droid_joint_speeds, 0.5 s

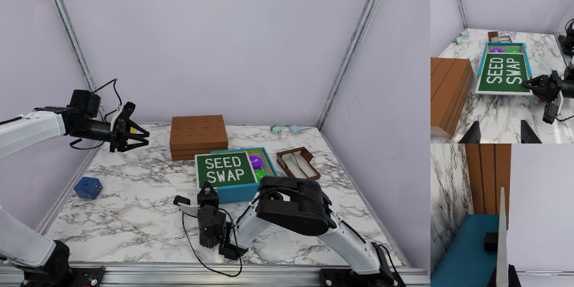R joints 76 139 66 72 73 -88, 271 19 81, 100 6 0, 0 0 100, 6. L joints -5 85 67 -36 65 50, 319 213 256, 17 -93 -34, -98 -18 0, 39. Camera -180 1 658, 76 -1 -64, 0 -100 1

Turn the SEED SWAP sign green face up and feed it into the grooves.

[-0.02, -0.04, -0.07, -0.01, -0.01, 0.02, 1.00, 0.00, 0.00, 0.00, 0.00, 0.00, 0.00, 0.58]
